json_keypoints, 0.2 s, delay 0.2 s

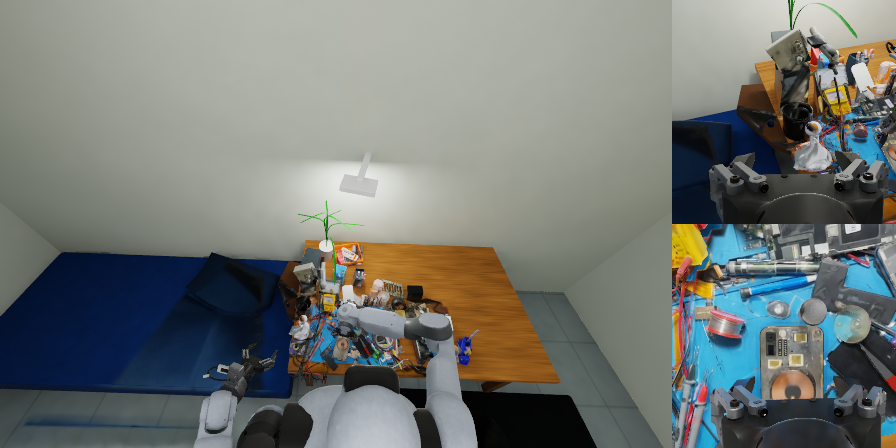R 426 1 19, 0 -1 -100, -23 -97 1, 89. L 305 325 261, 79 -23 -56, -28 -96 -1, 90. Camera -48 72 1364, 69 -1 -72, 3 -100 3
{"right": {"points": [426.2, 1.6, 138.8, 438.8, 53.6, 18.4, 414.1, -52.1, 19.1]}, "left": {"points": [209.6, 352.6, 328.9, 289.3, 272.5, 260.7, 320.5, 377.8, 261.9]}}

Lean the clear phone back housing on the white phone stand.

{"right": {"points": [424.1, 2.7, 129.2, 430.1, 30.4, 9.2, 416.8, -25.0, 9.2]}}
